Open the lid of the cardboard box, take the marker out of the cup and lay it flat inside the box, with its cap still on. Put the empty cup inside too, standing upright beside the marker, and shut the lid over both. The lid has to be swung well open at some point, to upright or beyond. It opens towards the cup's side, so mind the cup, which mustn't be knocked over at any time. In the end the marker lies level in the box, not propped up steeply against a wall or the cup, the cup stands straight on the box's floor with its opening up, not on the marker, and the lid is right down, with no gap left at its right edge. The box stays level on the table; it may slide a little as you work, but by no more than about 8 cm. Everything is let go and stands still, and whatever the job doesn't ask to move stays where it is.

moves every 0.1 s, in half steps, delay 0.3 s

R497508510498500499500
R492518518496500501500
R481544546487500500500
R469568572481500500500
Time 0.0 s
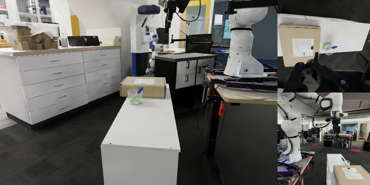C518 R542494523490596473497472404087e657390510

R453594603473500500500
R440612624471500499500
R428626635470500497500
R425632638470498495500
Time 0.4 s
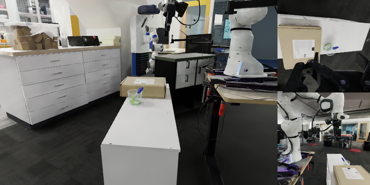C518 R542502531489593466496465406087e648390512

R422634639468496494500
R421636643468496496500
R422636647465496497500
R424636648465496499500
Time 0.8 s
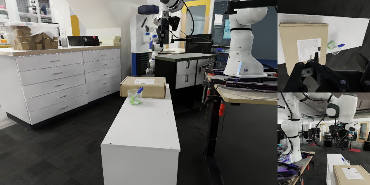C518 R535519549488587452493451413087e621396519

R423636644465496499500
R423636637464496501500
R429640612466496502500
R436642591466496502500
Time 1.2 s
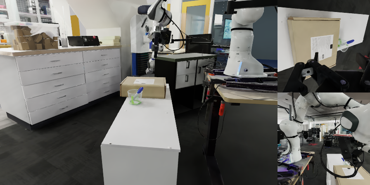C518 R527541571490577438491437423087e593419535

R448636557472496504500
R457626530476496503500
R464594514482496503500
R468562507487498502500
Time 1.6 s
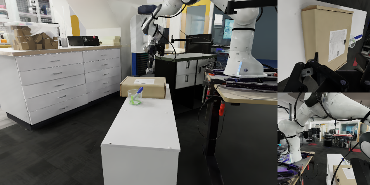C518 R522559583490569428490427432087e584442549

R472524508491500501500
R476500509493502502500
R480486510
R484482510495504503500
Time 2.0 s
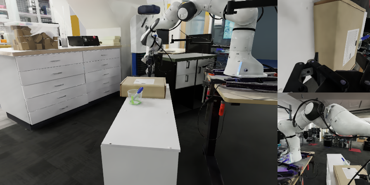C518 R520574583492564424492424436087e583459556

R487484508496504501500
R490486505494504500500
R490488505
R492496504
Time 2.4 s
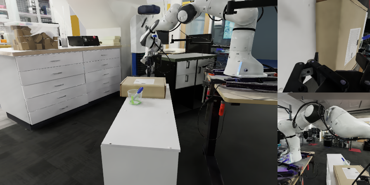C518 R518574584491564424493423436087e583462557

R495500503
R498502499
hold
hold
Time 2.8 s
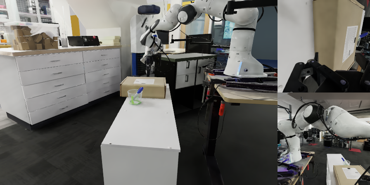C518 R517572584490562422492422438087e584463558

hold
hold
hold
hold
